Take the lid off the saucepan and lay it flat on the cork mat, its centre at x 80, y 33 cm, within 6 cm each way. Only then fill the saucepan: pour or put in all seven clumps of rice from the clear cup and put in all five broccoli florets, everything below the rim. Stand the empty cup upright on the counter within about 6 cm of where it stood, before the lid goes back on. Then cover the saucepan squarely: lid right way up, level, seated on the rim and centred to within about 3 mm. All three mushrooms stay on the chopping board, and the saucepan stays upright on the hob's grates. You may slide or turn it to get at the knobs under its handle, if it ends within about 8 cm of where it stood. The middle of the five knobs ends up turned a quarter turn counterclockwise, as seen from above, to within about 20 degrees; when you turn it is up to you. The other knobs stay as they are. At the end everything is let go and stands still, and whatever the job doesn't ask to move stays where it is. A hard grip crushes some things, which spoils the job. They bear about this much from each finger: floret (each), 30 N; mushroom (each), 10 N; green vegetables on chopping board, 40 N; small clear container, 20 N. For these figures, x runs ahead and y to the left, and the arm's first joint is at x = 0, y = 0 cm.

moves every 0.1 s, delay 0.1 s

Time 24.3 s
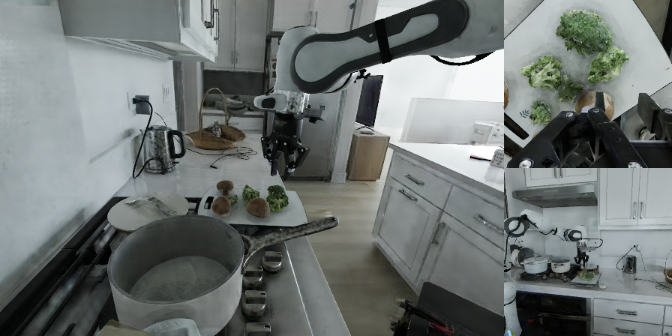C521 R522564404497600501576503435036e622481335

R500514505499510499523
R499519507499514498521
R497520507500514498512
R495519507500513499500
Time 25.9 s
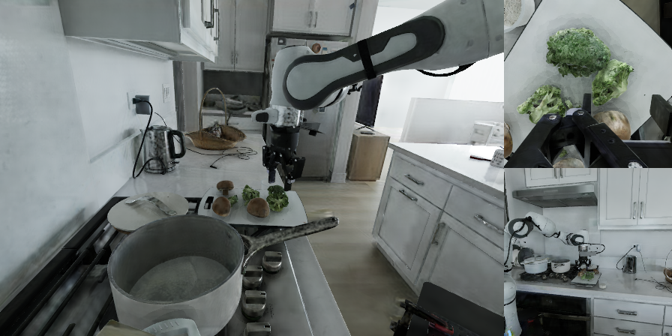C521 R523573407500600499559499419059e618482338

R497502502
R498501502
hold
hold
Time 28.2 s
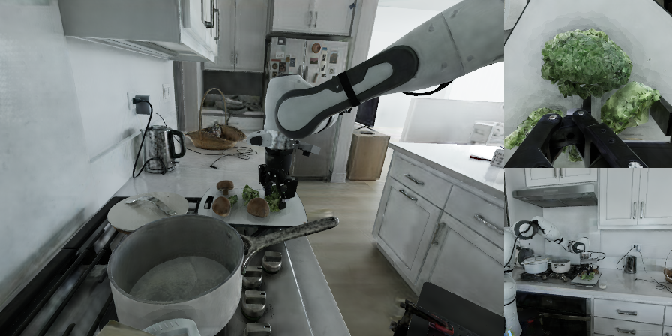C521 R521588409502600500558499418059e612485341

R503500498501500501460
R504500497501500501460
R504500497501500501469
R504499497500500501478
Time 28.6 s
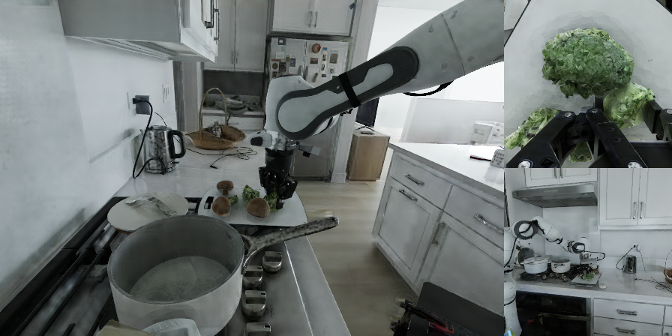C521 R521589409501600500558500418037e613485341

R503499497500500500479
R502499498500500500479
R500499500500500500479
hold
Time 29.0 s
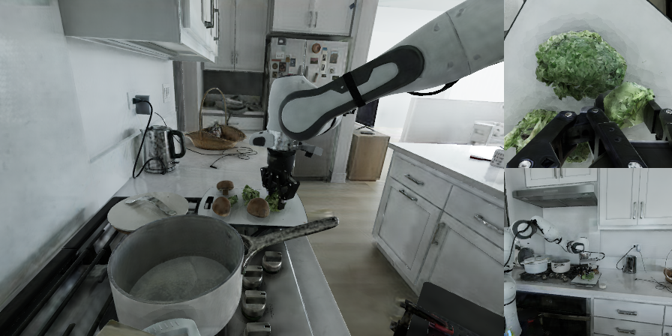C521 R522588408500600500558500418037e614484340

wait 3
R499487501
R499474501
R499450500
R501431499
R502431497
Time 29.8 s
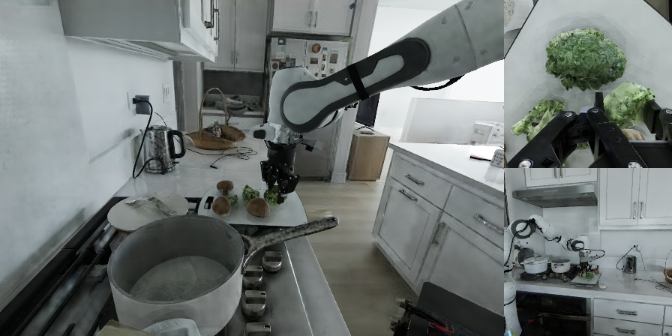C521 R522579409499600502558502418037e616483339

R502438497
R502462497498500498490
R501483497498501497490
R501497497498501496490
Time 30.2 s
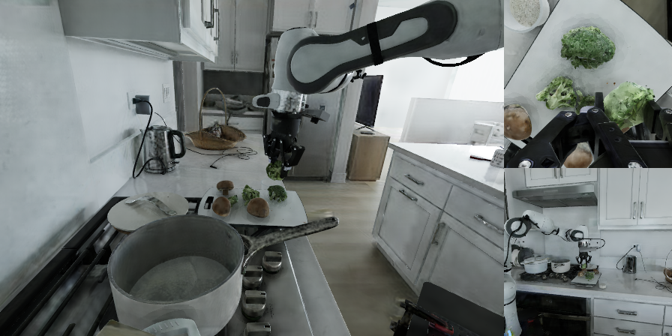C521 R522563409497600502558504418037e620482337

R501502497498500496490
R500502498498500497490
R499501498498500497490
R499500499498500498490
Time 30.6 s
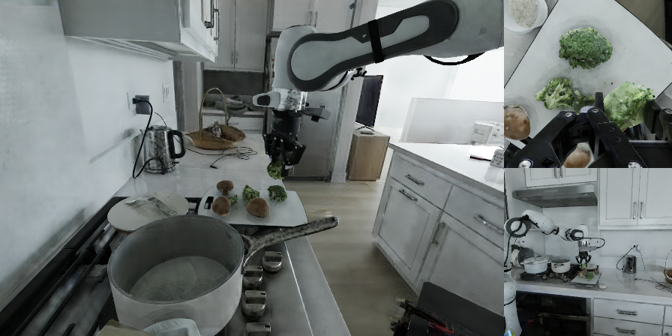C521 R523563408499600502558502418037e620482337

R498500500
R498500501
hold
hold
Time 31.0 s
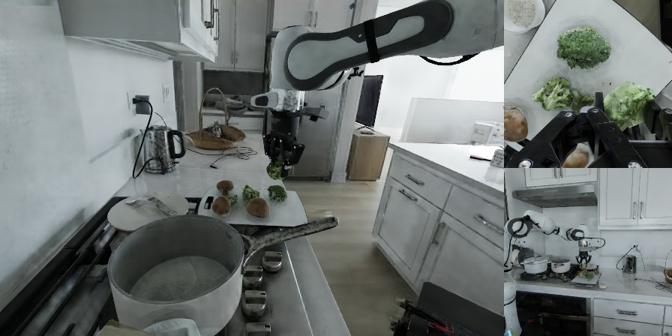C521 R522564408500600501558500418037e618482338

hold
hold
hold
R493494487499497501490
R486489474498495502490
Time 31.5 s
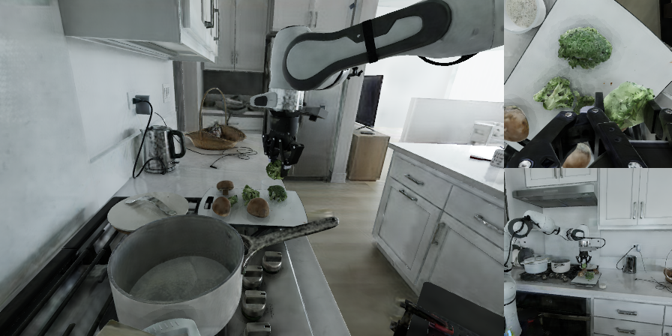C521 R522563408501600501558500419037e618482338

R480485464497492502490
R477483457496490503490
R477482455496490503490
R478483456495489504490
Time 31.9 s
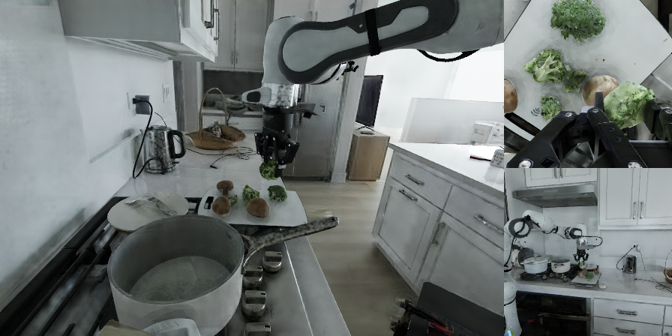C521 R515560398500600499564499423037e617482336

R478484456495489504490
R478486457495488504490
R479488457495488504490
R478490456495487504490
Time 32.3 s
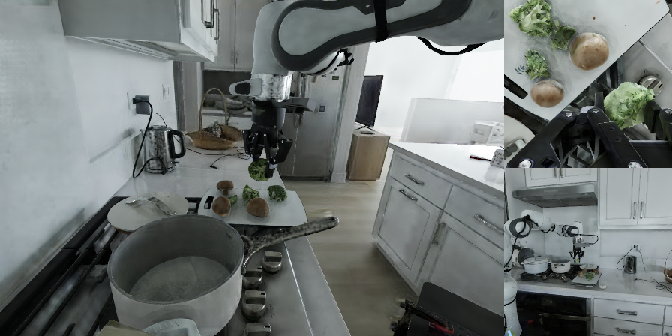C521 R508556385497600495571498429037e617482334

R478492456495487504490
R477494457495487503490
R476496457495488503490
R475498457495488503490
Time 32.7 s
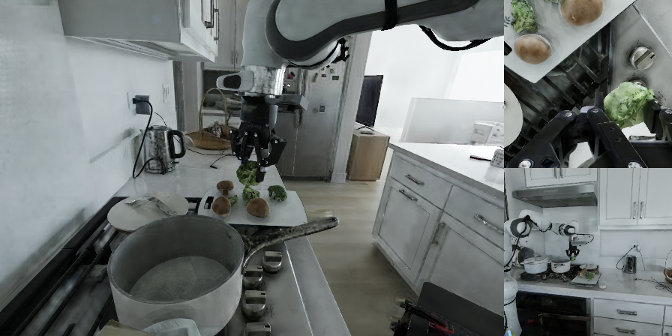C521 R501553372496600491578498437037e615482333

R474500458495487504490
R473500458495487504490
R472500458495487504490
R472500459495488504490
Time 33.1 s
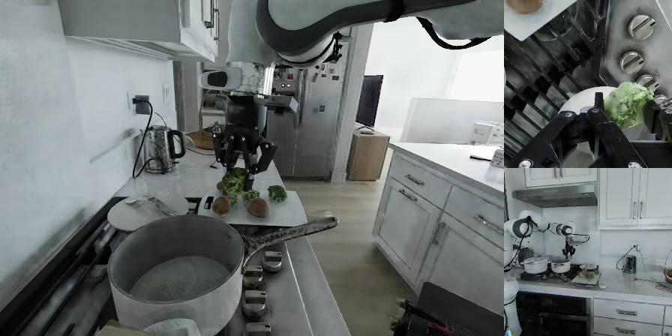C521 R494553358495599487584497445037e613483332

R471500458495488504490
R471500458495488504490
R470500458495487504490
R470503459495487504490
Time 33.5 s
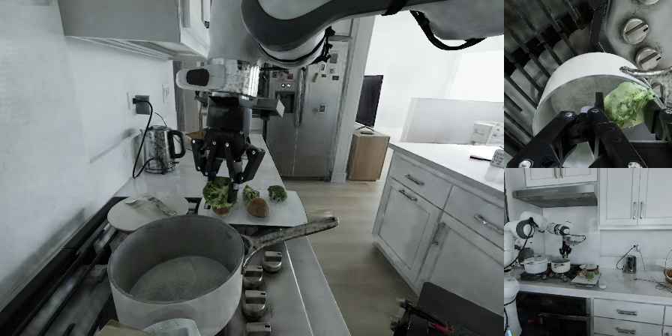C521 R487553345494598483589498454037e609484331

R471506459495487504490
R471508459495487504490
R473517462495488504490
R473524464496490504490
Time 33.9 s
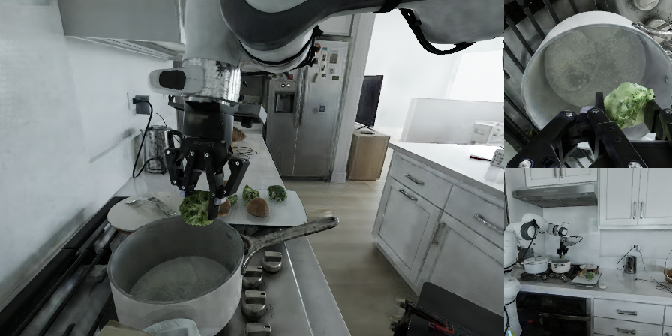C521 R481555333495598479593497464037e603487331

R474529467496492504490
R477536473497494504490
R480541478498496504490
R484545482498497505490
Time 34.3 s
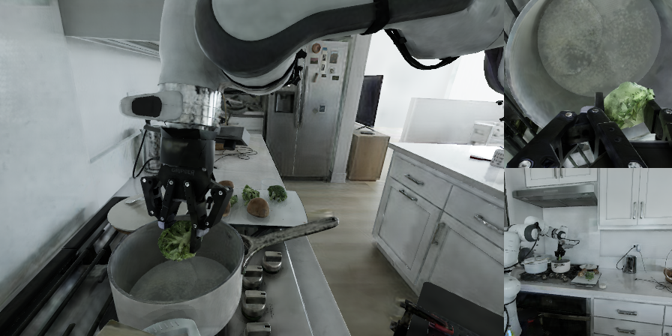C521 R476564324496597477595497469037e598489330

R488545486499498504490
R492541488499498504490
R495534491499498504490
R496527493499498504490
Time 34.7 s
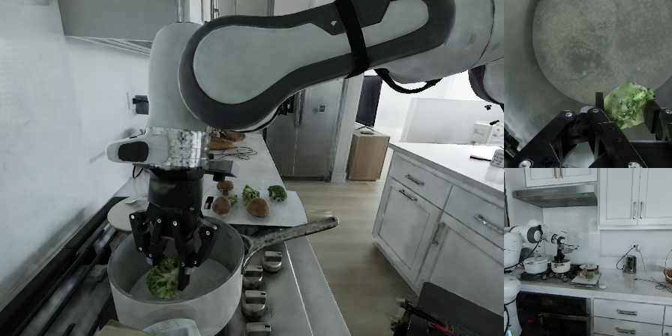C521 R473577320496597476595496469037e595492330

R497522494499498504490
R497516495499498504490
R497514495500498504490
R497512495500498504490
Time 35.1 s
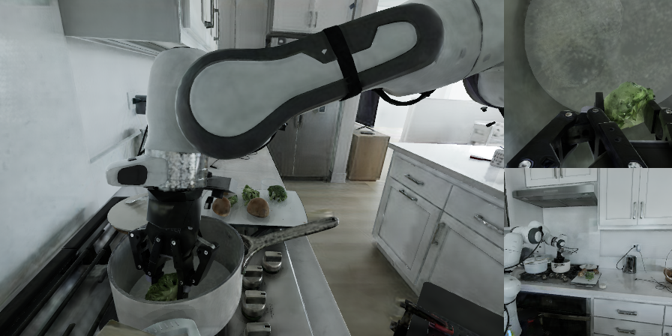C521 R473582319496597476595496470037e593493330

R497512495500498504490
R497513496500498504490
R497513496500498504490
R497513497500498504490
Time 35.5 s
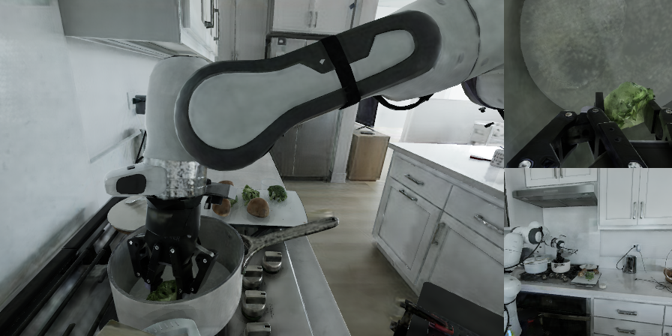C521 R473585318496597476595497470037e593493330

R498510497500498504490
R498507498500498504490
R498505498500498504516
R498504499500498504516
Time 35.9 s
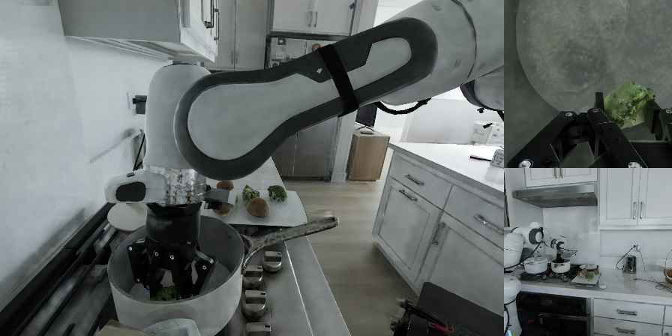C521 R472586318496597476595497470037e592493330

R498504499500498504516
R498504499500498504509
R500503499499499503500
R501501499
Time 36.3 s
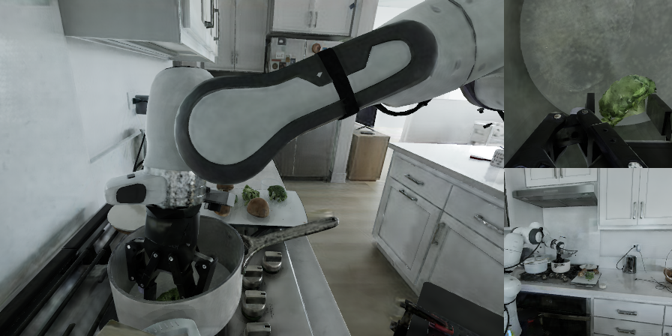C521 R471587318494597476596499471052e592493330

R502499500
R502497501
R503497501
R502497501
